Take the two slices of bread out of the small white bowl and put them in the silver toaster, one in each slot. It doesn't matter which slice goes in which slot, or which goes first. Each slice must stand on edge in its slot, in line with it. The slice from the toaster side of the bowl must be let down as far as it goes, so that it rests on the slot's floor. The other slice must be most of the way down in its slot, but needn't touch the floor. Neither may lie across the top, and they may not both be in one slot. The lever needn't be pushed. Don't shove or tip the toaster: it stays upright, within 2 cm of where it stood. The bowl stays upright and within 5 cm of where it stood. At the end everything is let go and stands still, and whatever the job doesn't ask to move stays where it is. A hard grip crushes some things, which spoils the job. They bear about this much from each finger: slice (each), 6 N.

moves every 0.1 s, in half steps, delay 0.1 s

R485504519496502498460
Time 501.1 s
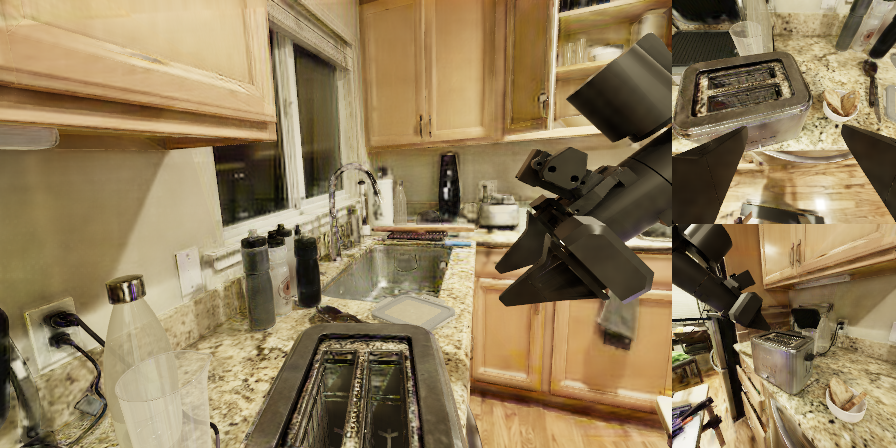C510 R542531331431567527537501593085

R471506537493504496460
R454514568487506495466
R444522590485506494487
R444538608481508494507
R449548611481508494500
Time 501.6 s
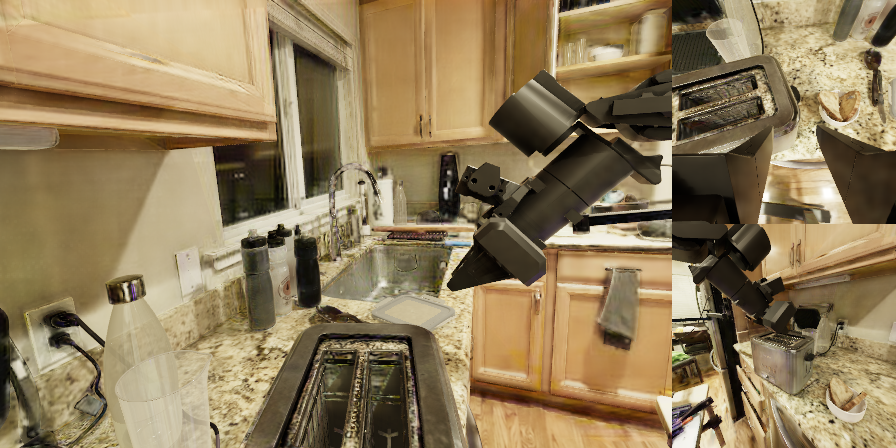C510 R532536346435572523542509590039

R460556612480508496500
R469562615479508497500
R480570612479508497500
R491574613480510498500
R498576599481508501500
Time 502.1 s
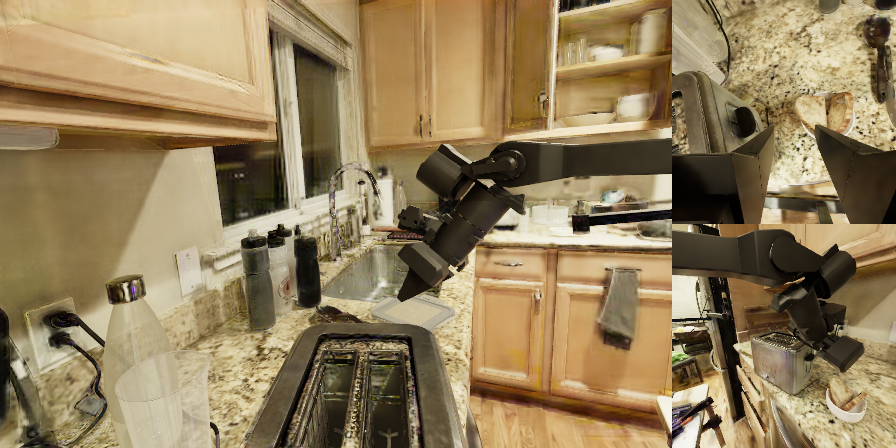C510 R524553376440578515551524583036

R504574589483506502500
R507562570486506501500
R509550559488506501500
R509536539491504500500
R505524528495502502500
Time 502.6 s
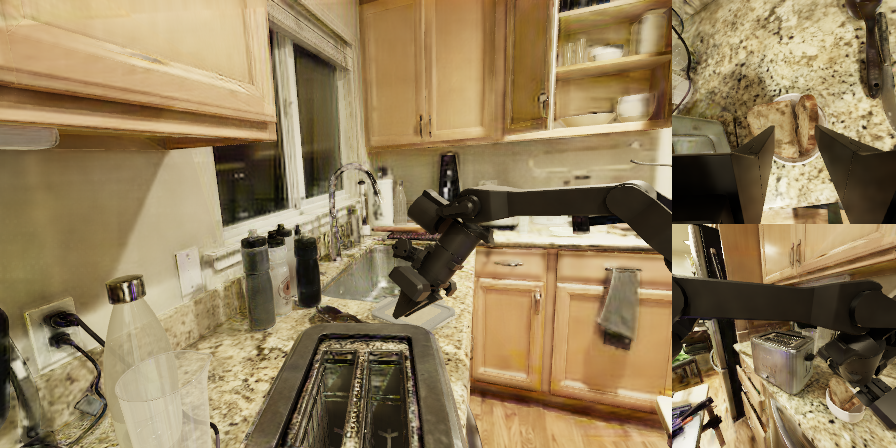C510 R527571395440580508556535575036

R502510513
R500500504
hold
hold
R493510508504494500500
R490524519506490497500
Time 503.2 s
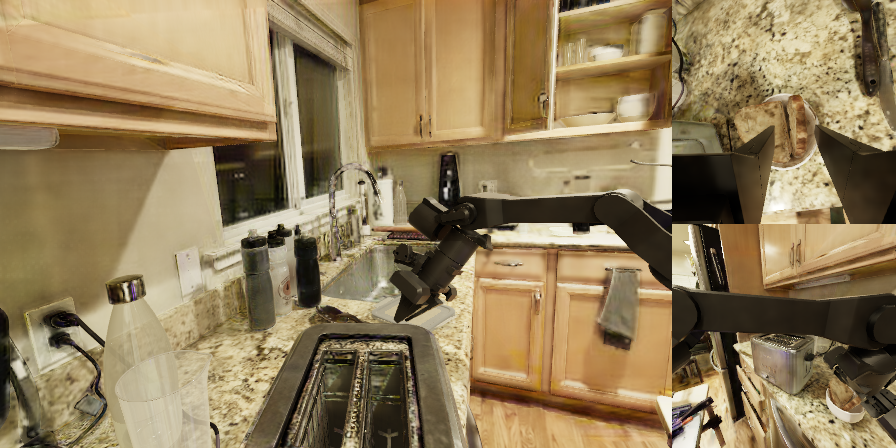C510 R527574397440580506556536574036

R482532516504492497500
R479536505
R481530501498498499500
R484524500
R491512500
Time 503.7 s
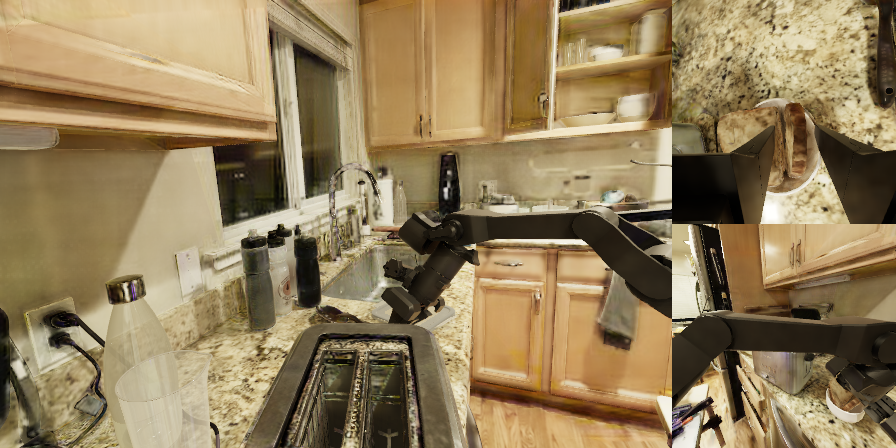C510 R523581399441581504553535578036

R498504499
hold
hold
hold
hold
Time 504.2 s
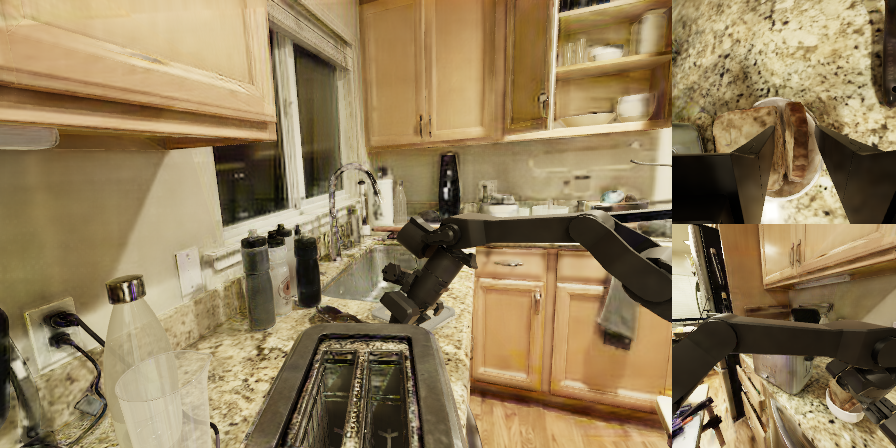C510 R522583399441581504552535578036

R500496500500500500495
R500500500500500500495
R499500502500500500495
R500502500500500500495
R500500500500500500495
R500500500500500500495
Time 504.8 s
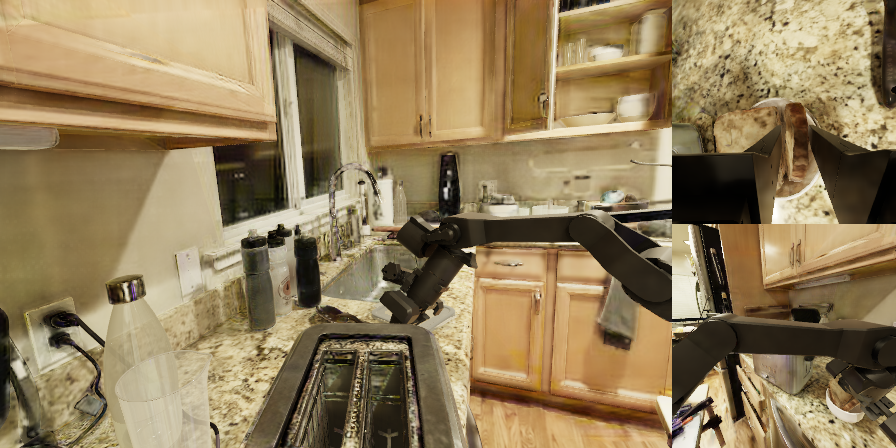C510 R522583399441581504552535578022

R500498500500500500495
R500500500500500500495
R500502500500500500496
R500502500500500500495
hold
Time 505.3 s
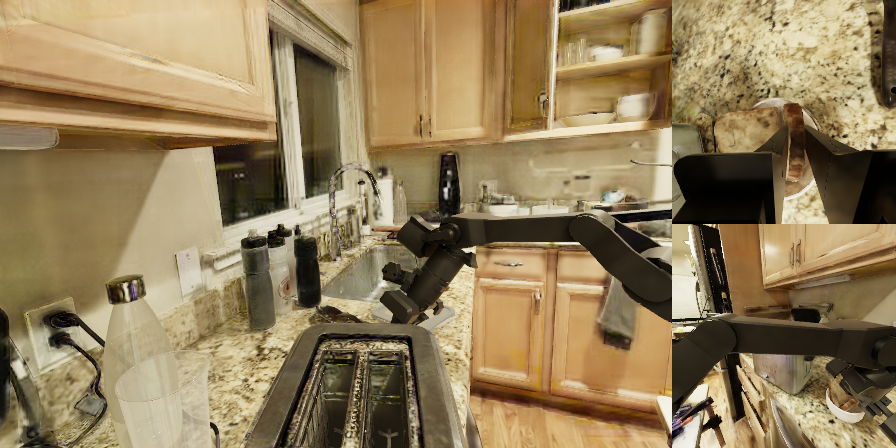C510 R522582399441581504552535578011

hold
hold
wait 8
R503482506503502504500
R506464515508504507500
R509444521510506510500
